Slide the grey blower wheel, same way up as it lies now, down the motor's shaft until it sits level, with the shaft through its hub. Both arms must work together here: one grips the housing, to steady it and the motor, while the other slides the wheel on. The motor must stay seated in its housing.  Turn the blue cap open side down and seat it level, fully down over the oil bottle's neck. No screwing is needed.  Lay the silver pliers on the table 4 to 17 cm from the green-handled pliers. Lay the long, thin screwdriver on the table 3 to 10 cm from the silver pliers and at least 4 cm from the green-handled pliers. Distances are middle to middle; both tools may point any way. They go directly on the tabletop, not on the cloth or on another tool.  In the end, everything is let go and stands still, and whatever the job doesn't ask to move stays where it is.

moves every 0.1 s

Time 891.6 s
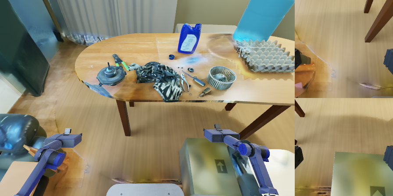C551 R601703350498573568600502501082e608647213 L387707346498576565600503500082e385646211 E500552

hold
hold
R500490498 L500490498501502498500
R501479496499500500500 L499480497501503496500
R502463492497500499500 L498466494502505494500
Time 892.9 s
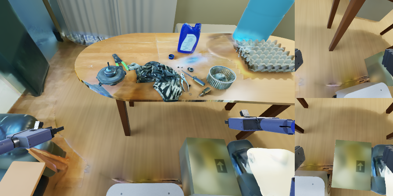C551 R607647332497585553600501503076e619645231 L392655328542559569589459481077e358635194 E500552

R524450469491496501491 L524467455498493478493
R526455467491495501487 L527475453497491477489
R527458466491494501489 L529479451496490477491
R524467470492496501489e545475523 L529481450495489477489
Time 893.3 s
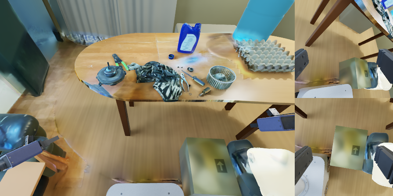C551 R618629318492591540599504510061e633638246 L403643308551546573572431494065e372629170 E500552

R519472475493496501492e567464505 L530481450495489476491
R515480482495496499494 L530480449495489476489
R510487488497498499500 L529480450495489476491
R505493495e527483494 L527483451495489477489
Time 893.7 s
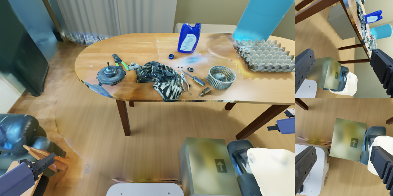C551 R623621311491594534599505513054e651627247 L416634287553532579542410509052e395610145 E500552

R502498499e523486491 L526482453495489478492
L522485460495491481492
L518487468496492484494
Re518487491 L513492477497494489495
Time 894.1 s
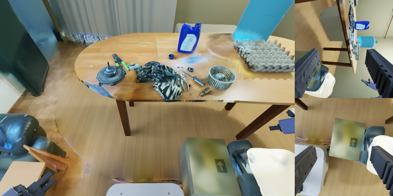C551 R624621311491593534599505513054e657624245 L424627272549524584517403518044e414585132 E500552

Re524482488 L509495484498496492500
L504497492499499496500
L501499498
hold
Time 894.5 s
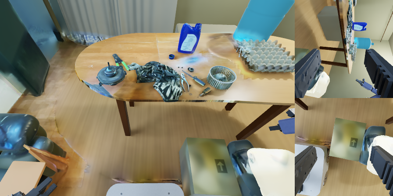C551 R624621311491594534599505513054e661621243 L426626269549522584511402519042e419578131 E500552

hold
hold
B505500500
B510500500
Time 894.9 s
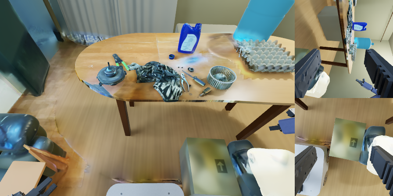C551 R624621311491594534599505513054e662620243 L426626269549522584511402519042e419578132 E500552

B515500500
B518501500
B519501500
B519501500
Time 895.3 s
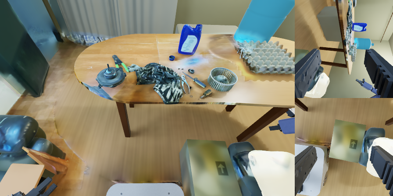C551 R623616313491594534599505514054e663615245 L426621269548522585511402519042e420573132 E500552

B519501500
B519501500
B519501500
B519501500
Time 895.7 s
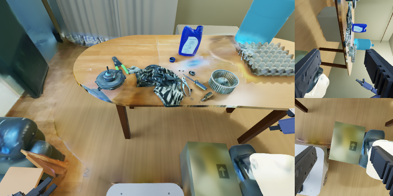C551 R626620312491594534599505514054e666619244 L429625268548522585511402519042e423577130 E500552

B518501500
B518501500
B518501500
B519502500
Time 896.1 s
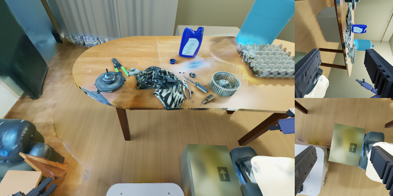C550 R627619315490594534599505515054e667618247 L430624269547522585511402519042e425576132 E500552

B519502500
B519502500
B519501500
B519501500
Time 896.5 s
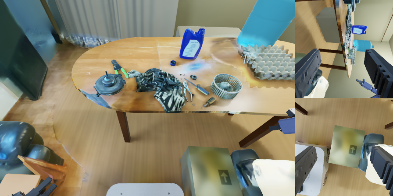C550 R626621315491594534599505514054e666620247 L429626270548522585511402519042e424578133 E500552

B519501500
B519501500
B519501500
B519501500
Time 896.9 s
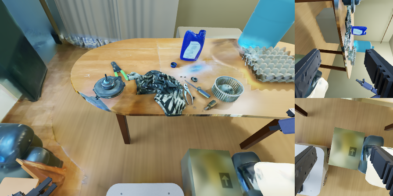C551 R625621315490594534599505515054e665619247 L428626270548522585511402519042e423578132 E500552

B519502500
B518502500
B518502500
B518501500
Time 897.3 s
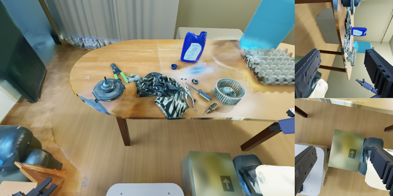C551 R627618310490594534599505515054e667617243 L430623265547522585511402519042e426575127 E500552

B519501500
B519501500
B519501500
B519501500
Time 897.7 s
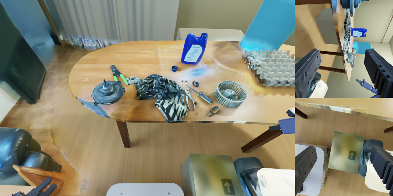C551 R624624316491594534599505514054e664623248 L427629272548522585511402519042e421581135 E500552

B519501500
B519502500
B519502500
B519502500
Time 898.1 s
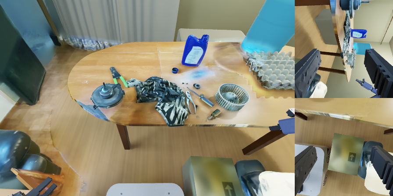C551 R626621310491594534599505514054e666620242 L429627266548522585511402519042e423579128 E500552

B519501500
B519501500
B519501500
B519501500
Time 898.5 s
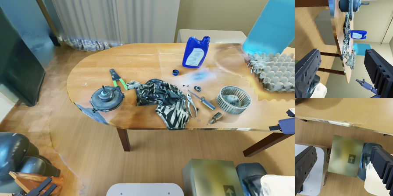C551 R621621315490594534599505515054e661620247 L424626270548522585511402519042e419578132 E500552

B519501500
B519501500
B518502500
B518502500
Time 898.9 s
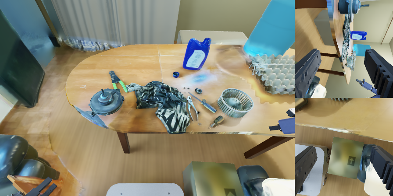C551 R626621313491594534599505514054e665620245 L429627269548522585511402519042e423579131 E500552

B518502500
B519501500
B519501500
B519501500
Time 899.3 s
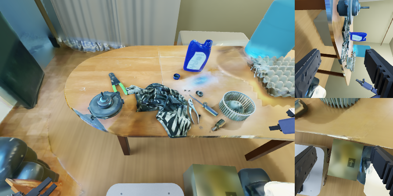C551 R625622315490594534599505515054e665621247 L428627269547522585511402519042e424579131 E500552

B519501500
B519501500
B519501500
B519501500
